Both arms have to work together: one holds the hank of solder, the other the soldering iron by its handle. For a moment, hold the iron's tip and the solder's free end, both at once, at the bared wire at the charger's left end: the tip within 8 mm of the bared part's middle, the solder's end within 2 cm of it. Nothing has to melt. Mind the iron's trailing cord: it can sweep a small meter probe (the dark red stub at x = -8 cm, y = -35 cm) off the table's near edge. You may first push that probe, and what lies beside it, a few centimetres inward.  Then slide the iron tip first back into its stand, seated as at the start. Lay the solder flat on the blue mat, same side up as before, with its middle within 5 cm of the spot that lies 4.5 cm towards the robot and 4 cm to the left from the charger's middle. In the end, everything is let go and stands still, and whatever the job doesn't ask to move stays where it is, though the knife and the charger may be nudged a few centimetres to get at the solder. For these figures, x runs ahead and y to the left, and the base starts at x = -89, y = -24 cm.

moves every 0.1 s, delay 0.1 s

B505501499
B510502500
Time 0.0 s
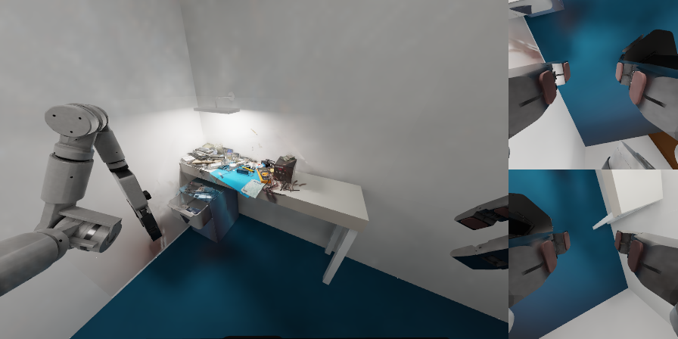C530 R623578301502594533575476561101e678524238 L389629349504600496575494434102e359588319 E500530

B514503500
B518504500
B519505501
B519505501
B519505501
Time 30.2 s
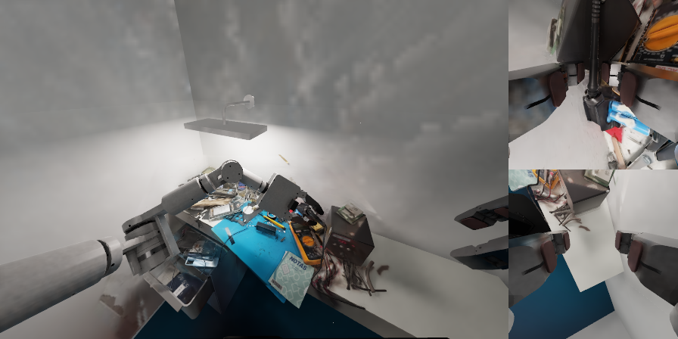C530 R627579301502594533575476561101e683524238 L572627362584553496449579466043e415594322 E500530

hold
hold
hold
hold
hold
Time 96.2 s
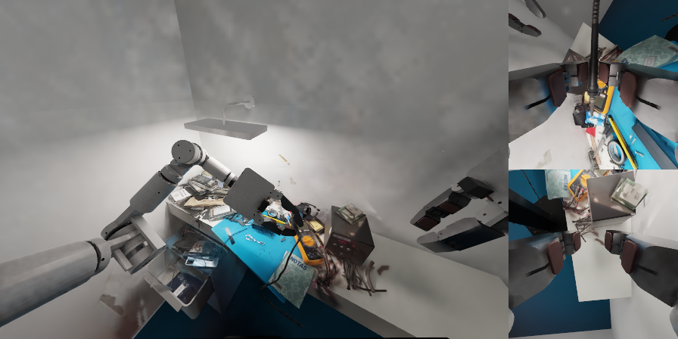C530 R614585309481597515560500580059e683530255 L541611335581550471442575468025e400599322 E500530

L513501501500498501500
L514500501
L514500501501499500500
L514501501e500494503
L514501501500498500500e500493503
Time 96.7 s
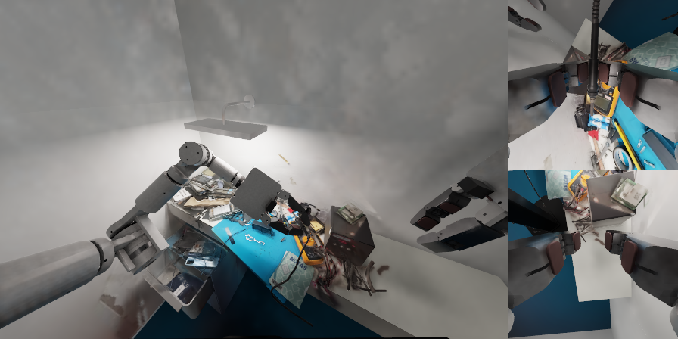C530 R614585309481597515560500580059e683530255 L549611335582551473443575467025e403598322 E500530

L509501501
L509502500
L513501501501499500500
L514501501
L513502501
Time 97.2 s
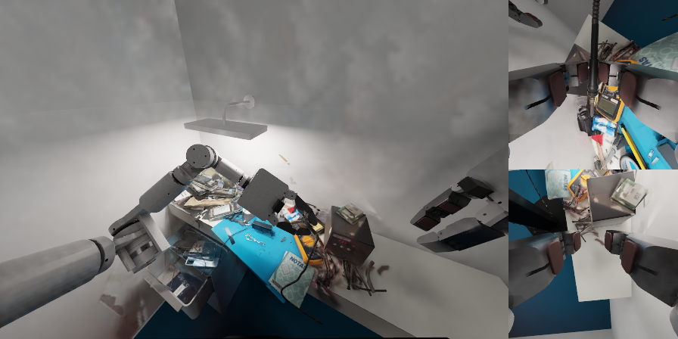C530 R614585309480597515560500580059e683530255 L555611336583551476444575466025e405596323 E500530

L514502501500499500500e502492503
L510501501e497492503
L508503501501499501500
L511504502
L513504502501499500500
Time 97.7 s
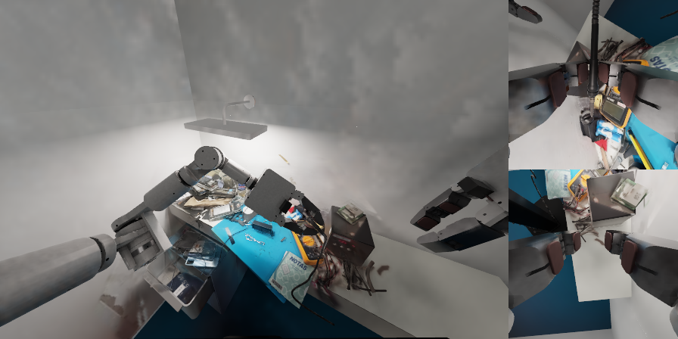C530 R614585309480597515560500580059e683530255 L561612337583551478444575465025e408593323 E500530

L513504502
L509503501
L508504501500499500500
L508504501
L508504501e501496501
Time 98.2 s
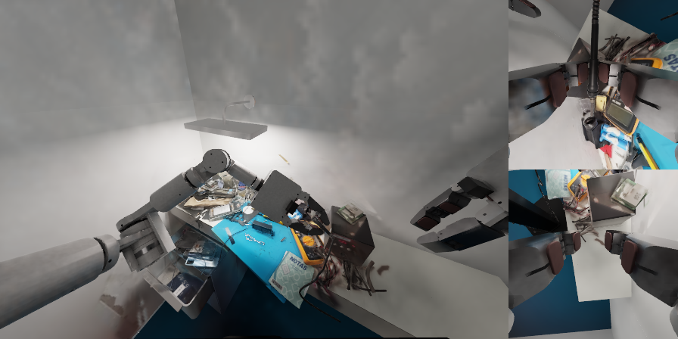C530 R614585309480597515560500580059e683530255 L566613338584551479445576465025e411593323 E500530

L508503502501499500500
L506504502
L505503500
L504503502
L503504504
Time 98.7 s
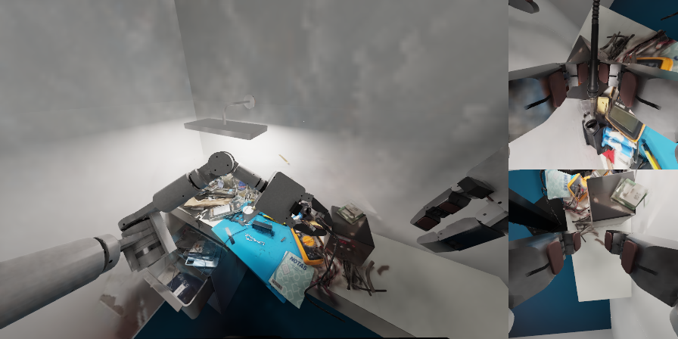C530 R614585309480597515560500580059e683530255 L569615338584551480445576465025e413592323 E500530

L503503504500499500500
L503502503
Re500497496 L502502503
Re500497495 L502502502
L502502502
